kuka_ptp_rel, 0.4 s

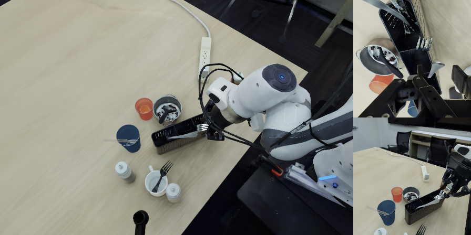R joints 15 -6 20 -157 5 174 -22, 404 270 193, 31 18 -93, -76 63 -13, 44. Camera 237 549 894, 33 -30 -90, -69 -73 -1

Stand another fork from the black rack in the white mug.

PTP_REL {A1 -5.80, A2 0.83, A3 3.77, A4 -1.22, A5 -6.24, A6 3.17, A7 5.38}
GRIP(43.6)
